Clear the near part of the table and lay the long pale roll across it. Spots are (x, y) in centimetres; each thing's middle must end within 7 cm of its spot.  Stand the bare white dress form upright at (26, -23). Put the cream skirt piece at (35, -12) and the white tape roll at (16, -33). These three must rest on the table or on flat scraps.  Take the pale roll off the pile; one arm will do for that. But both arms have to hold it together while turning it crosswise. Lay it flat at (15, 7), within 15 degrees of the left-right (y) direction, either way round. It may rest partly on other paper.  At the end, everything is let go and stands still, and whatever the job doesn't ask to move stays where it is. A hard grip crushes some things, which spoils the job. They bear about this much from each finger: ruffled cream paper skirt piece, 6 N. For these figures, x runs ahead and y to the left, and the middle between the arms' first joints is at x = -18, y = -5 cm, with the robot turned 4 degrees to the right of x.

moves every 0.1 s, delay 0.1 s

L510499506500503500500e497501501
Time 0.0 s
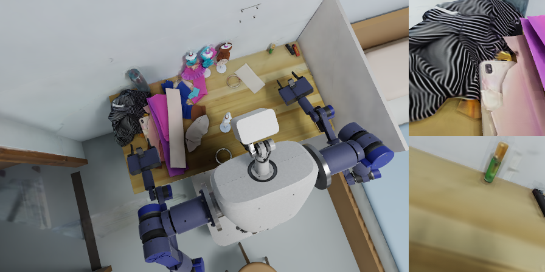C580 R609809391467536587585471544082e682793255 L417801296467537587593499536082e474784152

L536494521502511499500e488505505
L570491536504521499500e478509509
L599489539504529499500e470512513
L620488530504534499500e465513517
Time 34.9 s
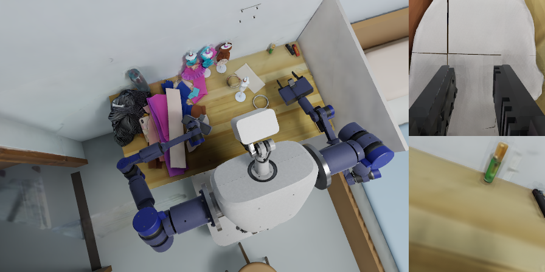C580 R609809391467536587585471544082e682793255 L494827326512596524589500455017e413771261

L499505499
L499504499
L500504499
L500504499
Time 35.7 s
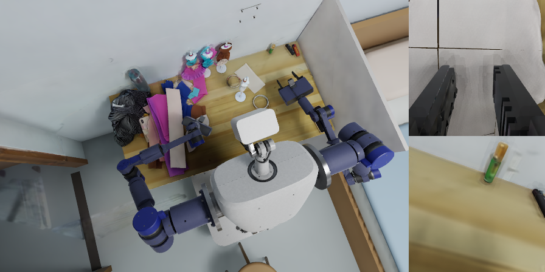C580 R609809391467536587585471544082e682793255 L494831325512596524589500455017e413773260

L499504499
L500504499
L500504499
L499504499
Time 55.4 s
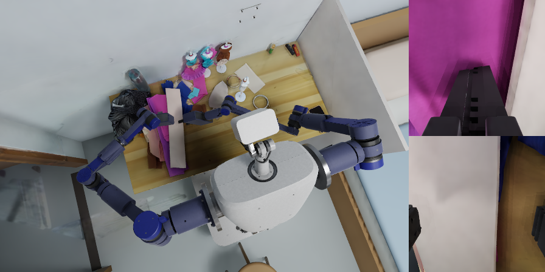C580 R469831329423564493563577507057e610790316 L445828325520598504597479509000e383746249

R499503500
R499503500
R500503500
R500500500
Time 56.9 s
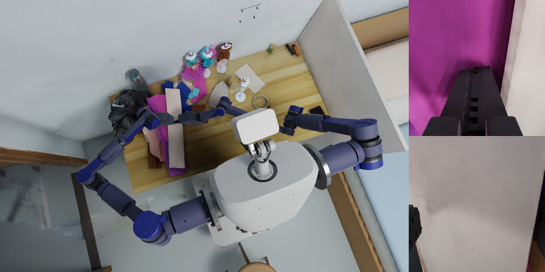C580 R462831328423563493563578507056e604787315 L445828325520598504597479509000e383746249

R495482500499500505500
R495483500499501505500
R495484500500501505500
R496485500500500504500
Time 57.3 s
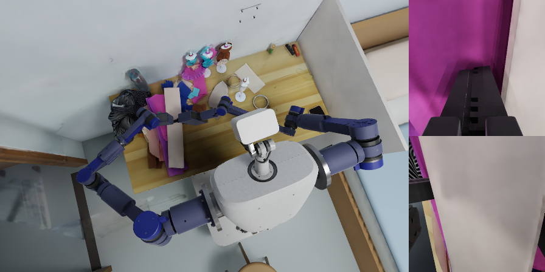C580 R460824328419558493557582507057e605788315 L444828326520598505598480509000e383746249

R498489500
R500496500500500501491
R502502500500500501491
R503503501500500500492
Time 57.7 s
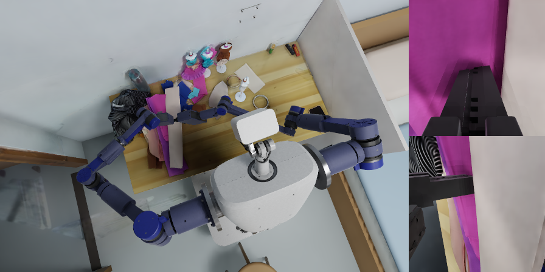C580 R459820327417555493555584507051e605788315 L444828326520598505598480509000e383746249

R503503501500500500483
R502502500500500500485
R502503500500500500493
R501502500
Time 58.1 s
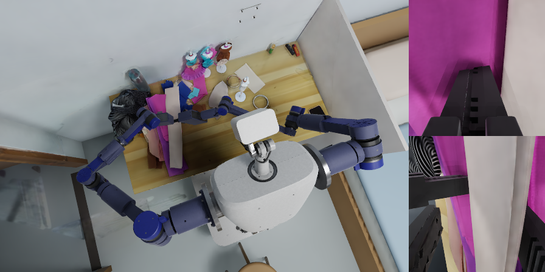C580 R460821328417555493554584506034e606789314 L444828326520598505598480509000e383746249

R502502500500500500486
R502503500500500500491
R502504500500500500494
R502502500
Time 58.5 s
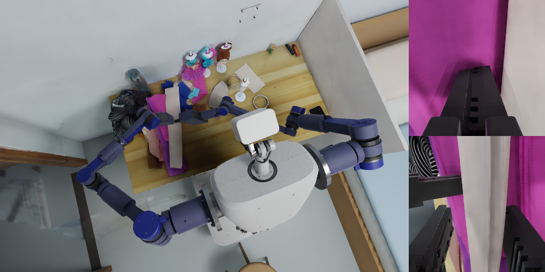C580 R461822328417555493554584506024e607789314 L444828326520598505598480509000e383746249

R502502500500500500486
R502503501500500500487
R502503501500500500494
R501502500
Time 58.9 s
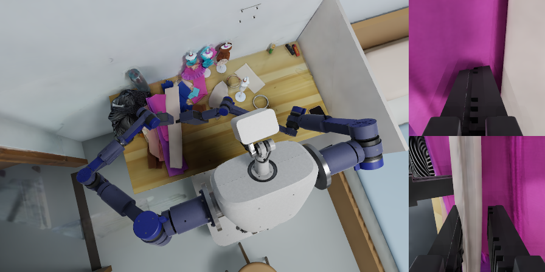C580 R462823328417555493554584507010e608789314 L444828326520598505598480509000e383746249

R501501500500500500495
R500500500500500500495
R500501500499500500493
R501502500499500500494
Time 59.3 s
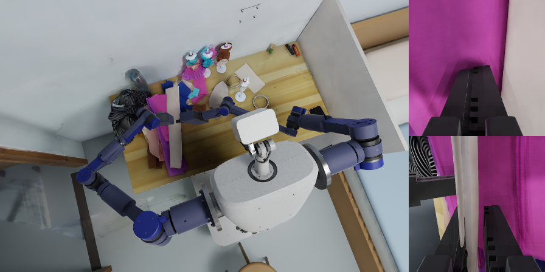C580 R461822328416554493553584507006e608789314 L444828326520598505598480509000e383746249

R501501500500500500495
hold
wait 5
L492486500
L484471499
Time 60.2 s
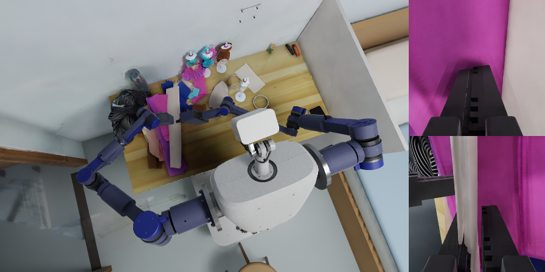C580 R461822328416553493553585507004e608789314 L444828325520598504597479509000e382745249

L481460493500500500520
L480455487500500500520
L482455480501500500536
L485456474501500500525
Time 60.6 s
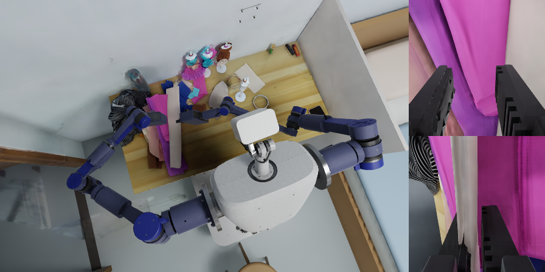C580 R461822328416553493553585507004e608789314 L437811321521598504597479509026e377739243

L490459468500500500512
L492462465
L496479480
L498495496
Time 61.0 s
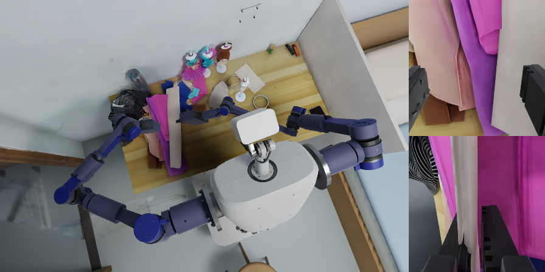C580 R461822328416553493553585507004e608789314 L433795308521598504597479509044e371733233

hold
hold
R500496500
R500491500
R503488500500500492496
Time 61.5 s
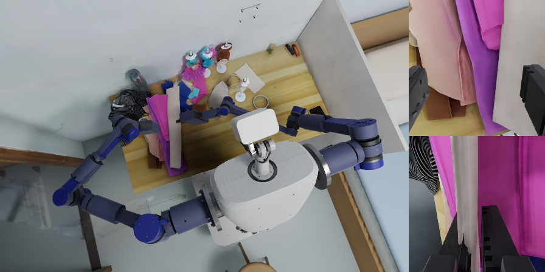C580 R462822328416554492554584506004e608789315 L433794307521598504597479509044e371732232

R504485501501500485496
R504483502502500484496
R504483501503500484497
R503482501503500484497
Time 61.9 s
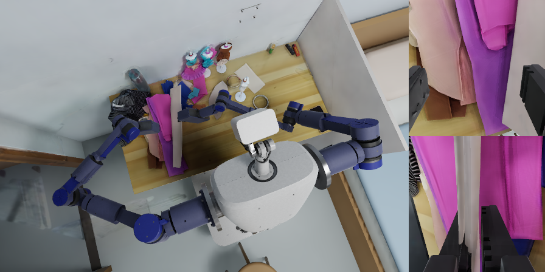C580 R465817328430571494571570507004e600783319 L433794307521598504597479509044e371732232

R503482501502499484497
R504483501502499483497
R504482501502500483497
R503481500502500484496
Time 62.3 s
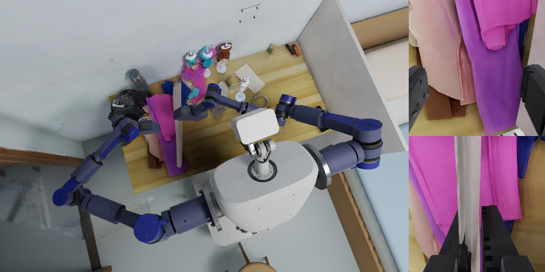C580 R467811329451587496587549509004e587771323 L433794307521598504597479509044e371732232

R503482500501500484496
R501489499501500491496
R499495500
hold
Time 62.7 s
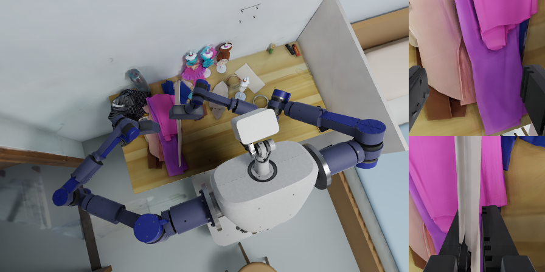C580 R467805328466594498594534509004e576758324 L433794307521598504597479509044e371732232

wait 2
L504500499e501500503
L513501495498500502500e504502511
L524503490495501503500e508504522
L534503485494502504500e512505530
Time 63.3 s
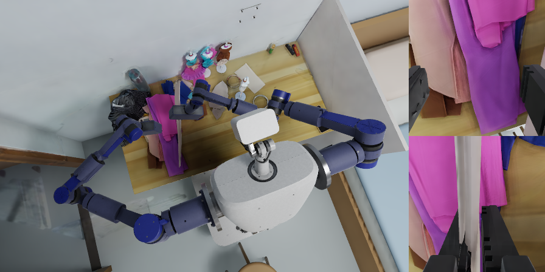C580 R467805328466594498594534509004e576758324 L437794306519598502598481510044e372733235

L540503481494501506500e516506536
L543502478494502508500e521507541
L542500475495502509500e525506543
L539498474497502510500e528506543
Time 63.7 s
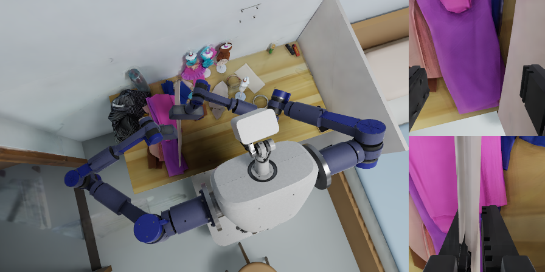C580 R467805328466594498594534509004e576758324 L454795297509599492599492510044e379735250

L535497474499502511500e532506542
L530496476501502511500e533504539
L526495479503502510500e533503535
L521494483504502508500e531503530
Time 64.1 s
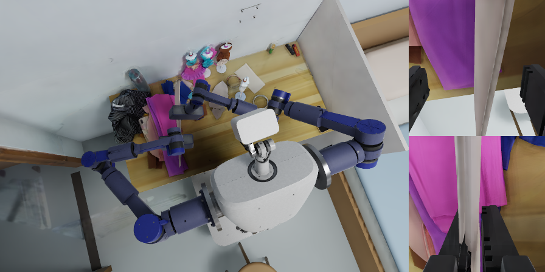C580 R467805328466594498594534509004e576758324 L468794286493599491599508509044e392737267

L516495486504502507500e526502523
L511496490504501505500e521501517
L506497495503501502500e511500509
L502499498e504500503
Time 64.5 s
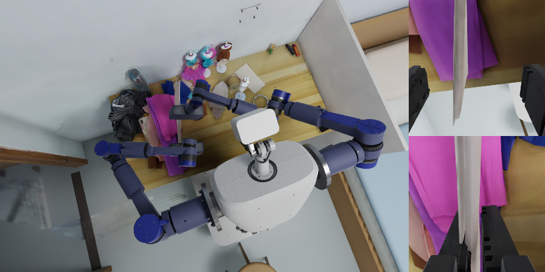C580 R467805328466594498594534509004e576758324 L474792281484599497598517508044e402738277

hold
hold
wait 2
L498509501e498505496
L492530502e490515485
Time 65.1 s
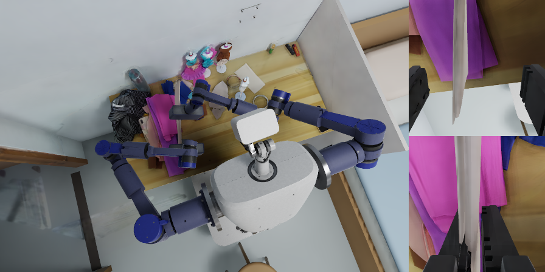C580 R467805328466594498594534509004e576758324 L474792281483599498598517508044e402739276

L487545499e485523476
L488537496e488519479
L495516497e495508491
L498504499
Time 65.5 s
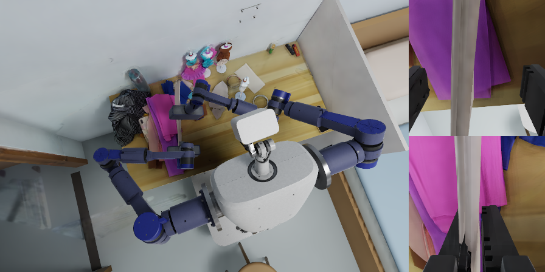C580 R467805328466594498594534509004e576758324 L469807280482598498598518509044e398745269

hold
hold
hold
L501500500500500500491
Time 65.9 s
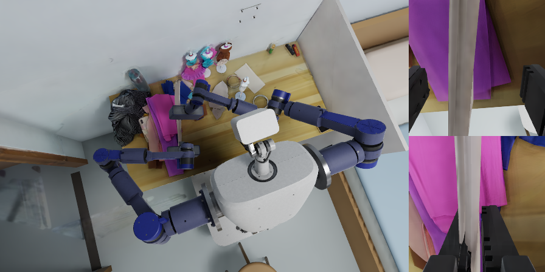C580 R467805328466594498594534509004e576758324 L469807280483598498598518509044e398746269

L500500500500500500491
L500500500500500500483
L500500500500500500483
L500500500500500500483
